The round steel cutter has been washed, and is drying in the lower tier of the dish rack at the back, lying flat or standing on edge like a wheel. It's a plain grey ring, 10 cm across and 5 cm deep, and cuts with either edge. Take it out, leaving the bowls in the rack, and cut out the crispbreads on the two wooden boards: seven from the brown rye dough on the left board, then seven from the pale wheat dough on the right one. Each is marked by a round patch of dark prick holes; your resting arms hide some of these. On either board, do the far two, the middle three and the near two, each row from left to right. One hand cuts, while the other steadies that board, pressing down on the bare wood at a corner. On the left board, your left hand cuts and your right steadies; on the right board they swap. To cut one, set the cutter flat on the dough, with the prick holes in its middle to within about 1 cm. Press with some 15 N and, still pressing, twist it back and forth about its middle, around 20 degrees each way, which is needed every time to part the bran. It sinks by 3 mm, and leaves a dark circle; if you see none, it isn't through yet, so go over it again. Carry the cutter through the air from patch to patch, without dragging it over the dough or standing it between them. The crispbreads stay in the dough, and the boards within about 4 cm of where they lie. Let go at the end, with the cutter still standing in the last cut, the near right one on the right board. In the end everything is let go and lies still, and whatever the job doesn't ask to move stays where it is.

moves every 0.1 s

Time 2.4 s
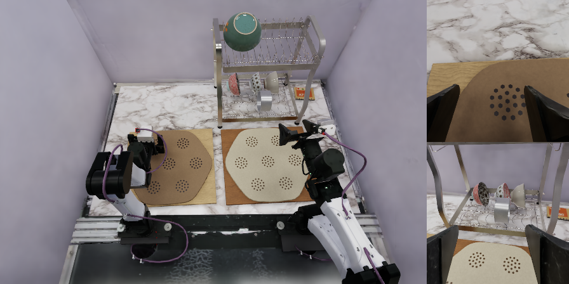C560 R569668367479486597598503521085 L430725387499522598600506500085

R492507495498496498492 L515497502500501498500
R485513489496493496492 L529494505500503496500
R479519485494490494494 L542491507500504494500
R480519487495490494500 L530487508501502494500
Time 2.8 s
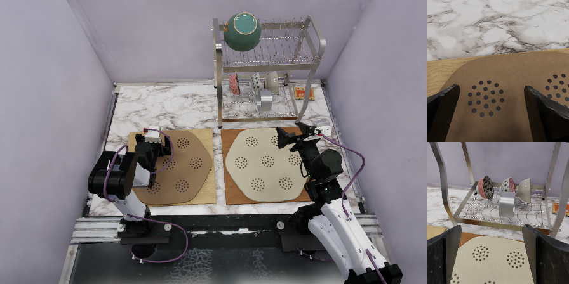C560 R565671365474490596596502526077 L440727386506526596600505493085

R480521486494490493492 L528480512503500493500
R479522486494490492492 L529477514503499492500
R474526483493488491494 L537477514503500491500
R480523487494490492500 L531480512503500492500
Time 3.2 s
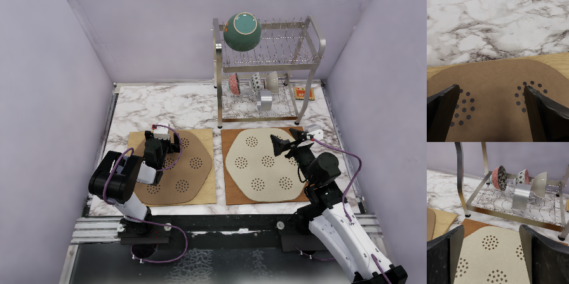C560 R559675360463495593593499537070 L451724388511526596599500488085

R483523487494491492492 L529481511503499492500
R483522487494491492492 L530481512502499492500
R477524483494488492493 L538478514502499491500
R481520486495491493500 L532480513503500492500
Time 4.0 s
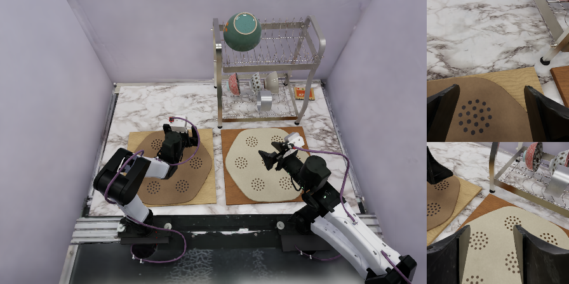C560 R546686351445511583582494556054 L473717392520523595598489482085

R485520488495493493492 L532489510500500492500
R485522489495493492492 L532490511499500492500
R480526485494490491494 L539486513499501491500
R485522489495492492500 L533487511500501492500
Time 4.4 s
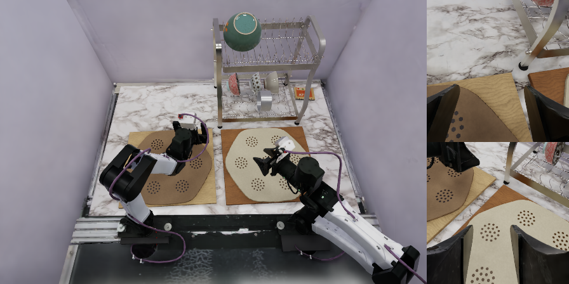C560 R540691347438518576576492564046 L484715394525522594596484478085

R486522489495493492491 L533487510500500492500
R484521488495492492491 L534489510499500493500
R479523484495490492494 L541487512499501492500
R484520488496492493500 L534487510500501493500
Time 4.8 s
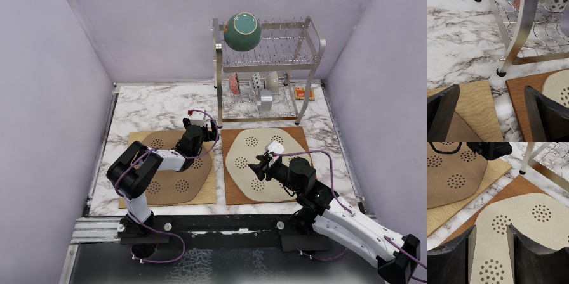C560 R535697343432527568569492572038 L496713396530522593594479475085

R485519489496493493492 L533488510500501492500
R484519489496492493492 L533489510499500492500
R479521485495490493494 L541487512499501491500
R483516488497492494500 L534487510500501492500
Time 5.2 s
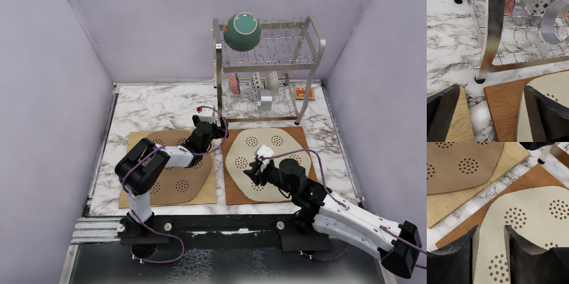C560 R530704339429537560562492578030 L507711398534521592592473472085

R482513488497492496492 L535486509500501492500
R480510488498491497492 L535487510499501492500
R476512486497490496493 L542486513499502492500
R479505490499491498500 L534487511500501493500
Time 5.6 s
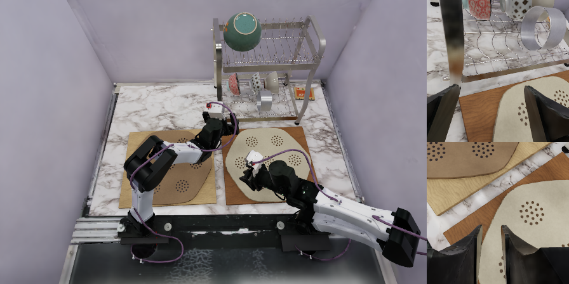C560 R526711334428546551554492584023 L518708400538519590589468469085

R477504490499491499492 L535489511499502493495
R475501491499490500492 L535490513499501493495
R469499487498488501494 L541487518499502492500
R472495490499490502500 L533489514500501493500
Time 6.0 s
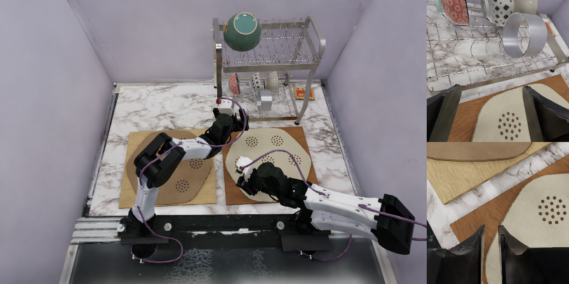C560 R522719330428556542546494588015 L529706404542517589587463466081

R471495490499489502493 L533491515499502493491
R469495489499489503493 L533492519499502493491
R465499487498487502495 L539490526499503493493
R470497489499489502500 L531491521499503494500
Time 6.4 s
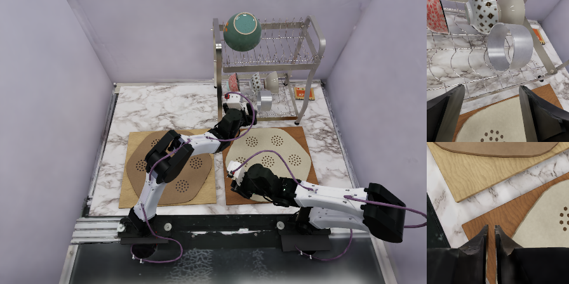C560 R516724326428562532538497593007 L539705410543515589584459465072

R467497490499490503500 L531493520498504495488
R462497491499490503500 L532494521498504494488
R458499491499489503500 L536492525499504494491
R462499492499491503500 L531495520499504494500
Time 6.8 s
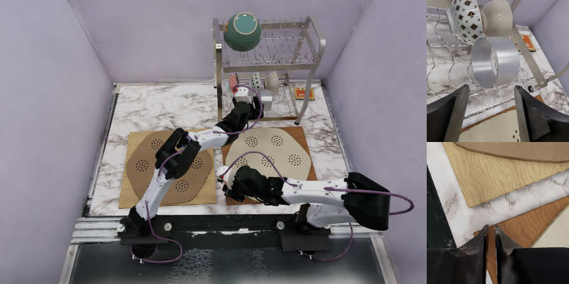C560 R510728322429567523530499595007 L548704417546513588582455463060

R464495496500493505493 L519499510498503497500
R465492499501495507493 L510498504498503498500
R465491501502497507500 L505495501499502498500
R468491502502497507500 L505491502500502497500
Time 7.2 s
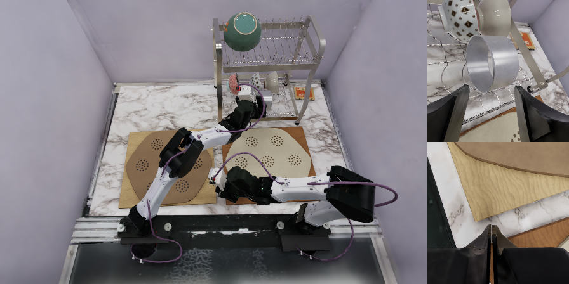C560 R503731321429567519526500597000 L551706419547515587581455463060

R471490501502498507500 L505490501500501497500
R474489503502499507500 L505490502500501497500
R476490502502499507500 L504491501501501497500
R477490502502499506500 L502495501
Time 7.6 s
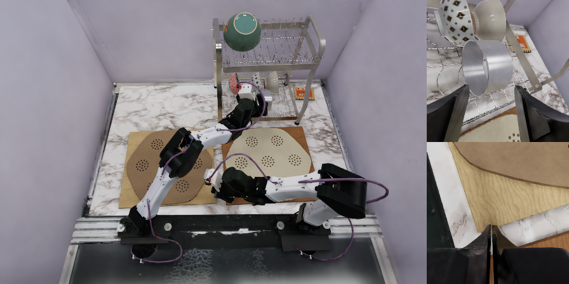C560 R500732321428567518525500597000 L552703419548513587580453462060

R477491503502500506500
R478490503501500506500
R481489503501500506500
R484488502501500506500
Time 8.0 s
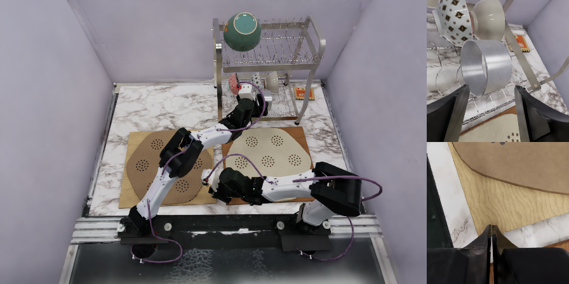C560 R497733321428567518524500597000 L552703419549513586580453462060

R485487502502500505500
R486487502502500505500
R486488502501500505500
R489490502501500504500
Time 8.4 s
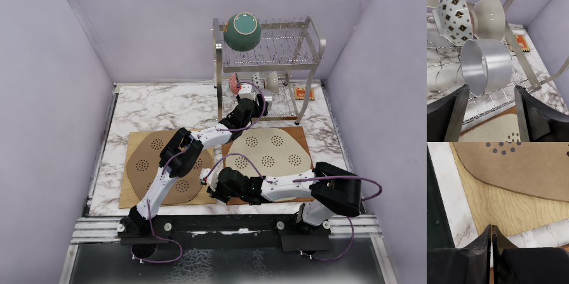C560 R495731321426564518524500597000 L552704419549513586580453462060

R493495502
R497498500
hold
hold
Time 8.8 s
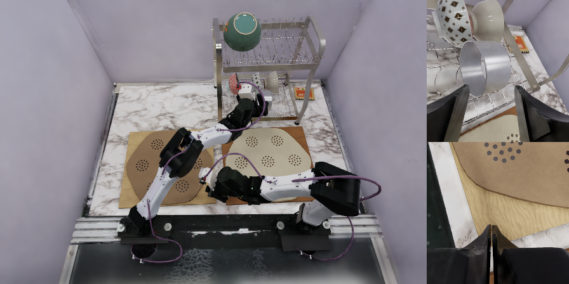C560 R494730322425563518524500597000 L552703419549512586579453462060

L499502500
L499502500
L500502500
L500502500
L500502500
L499502500
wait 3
L504498507496502494500
L507494514492505487500
L514494522489508481500
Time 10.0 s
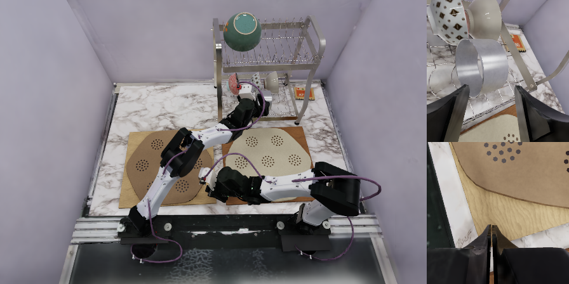C560 R494730322425563518524500597000 L555704420552513585576448461060

L515493530487510478500
L513495531487510479500
L512499525487510482500
L512502517488510485500
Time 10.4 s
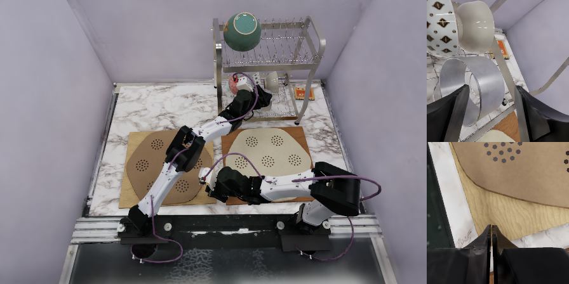C560 R494730322425563518524500597000 L559704429560510580561431462060

L511500510490509489500
L507497507489505486500
L501495508488502482500
L496492510486498478494
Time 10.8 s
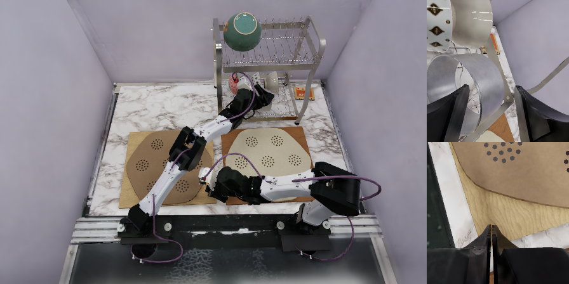C560 R494730322425563518524500597000 L562707430565511575551420468059

L493491513485496476494
L492488514486494474492
L491483514486493472500
L491481515487492472494
